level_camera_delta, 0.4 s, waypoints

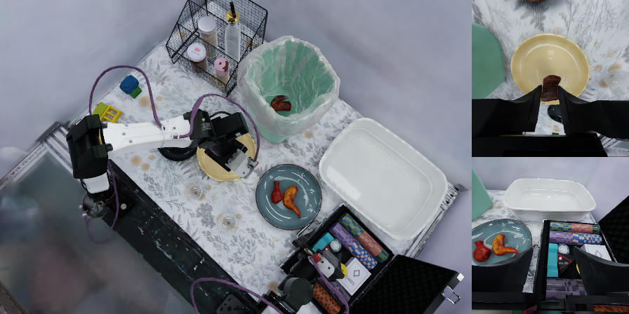R 261 874 -42, 71 16 69, 71 -11 -70, 91. L -33 886 237, 32 94 -12, -64 12 -76, 34. Camera 963, 0 97 24, 100 0 0

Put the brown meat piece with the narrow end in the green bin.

R500500500500500500500 L514407539510470465473
